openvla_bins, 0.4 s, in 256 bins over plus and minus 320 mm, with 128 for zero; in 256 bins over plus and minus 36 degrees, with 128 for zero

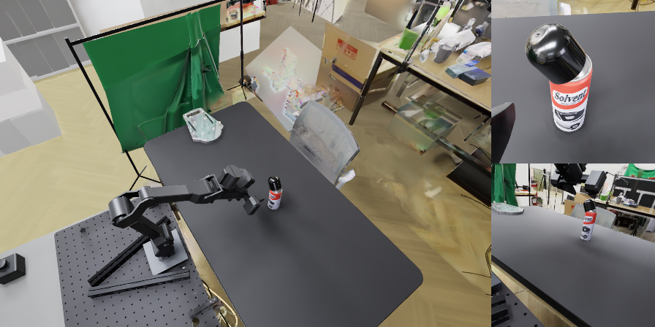R 41 105 1059, 74 5 67, 46 69 -56, 85. Camera 1110, 0 -62 -79

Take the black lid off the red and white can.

143 121 144 79 127 74 253
